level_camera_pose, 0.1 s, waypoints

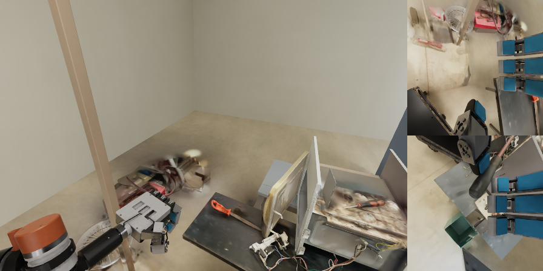R 680 333 249, 4 99 -13, -24 -12 -96, 8, tips -99 -70 133, -90 -97 126, -56 -99 108, -31 -113 103. L -124 562 418, -9 99 5, 4 -5 100, 41, tips -100 64 136, -102 120 137, -74 133 135, -44 142 127. Base. Camera 675, 0 43 90, 100 -1 0
R670583312504599487476488404008t500500500i500500500m500500500r500500500 L469640355491599505504495600041t500500500i500500500m500500500r500500500 B500500500

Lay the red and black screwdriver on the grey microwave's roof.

R670582313505599487477488403006t501501501m500501499r500501499 Lt501500500i501499500m501498499r501498499
